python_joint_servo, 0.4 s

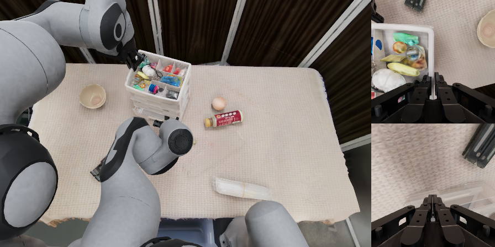R joints 108 42 -60 -138 117 164 104, 436 24 56, 48 17 -86, 28 90 33, 1. L joints -6 17 -5 -105 1 121 145, 617 136 223, -1 0 -100, 36 93 -1, 5. Camera 133 -35 842, 36 -2 -93, -5 -100 1
right.servo_j([1.884, 0.729, -1.045, -2.417, 2.046, 2.856, 1.824])
right.gripper.move(0.001)
left.servo_j([-0.100, 0.295, -0.088, -1.827, 0.026, 2.114, 2.529])
left.gripper.move(0.005)

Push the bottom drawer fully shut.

right.servo_j([1.853, 0.808, -1.050, -2.376, 2.111, 2.827, 1.765])
right.gripper.move(0.000)
left.servo_j([-0.100, 0.296, -0.087, -1.850, 0.027, 2.142, 2.524])
left.gripper.move(0.000)
